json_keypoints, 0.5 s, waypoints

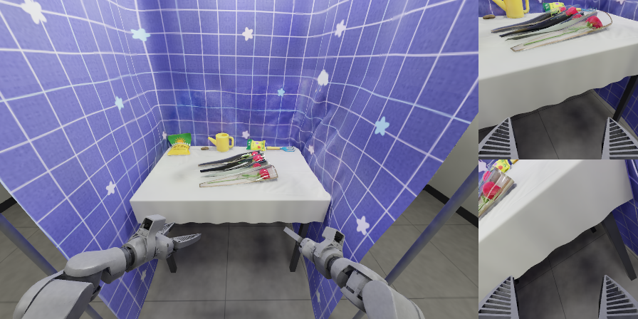R 512 -221 -37, 80 13 -59, -25 -81 -53, 107. L 493 234 32, 76 -36 -55, -42 -91 1, 116. Base. Camera 43 26 619, 86 0 -51, 0 -100 0
{"right": {"points": [416.4, -236.6, 33.5, 528.3, -169.3, -3.3, 496.2, -272.0, -70.5]}, "left": {"points": [402.2, 276.8, 97.5, 464.0, 172.0, 32.5, 521.7, 295.3, 31.0]}, "base": [0.0, 0.0, 0.000]}

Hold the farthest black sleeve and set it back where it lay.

{"right": {"points": [430.6, -228.7, 77.3, 551.9, -169.3, 62.7, 517.8, -257.2, -22.8]}, "left": {"points": [427.3, 300.9, 128.6, 472.0, 193.8, 59.1, 544.6, 295.1, 61.6]}}
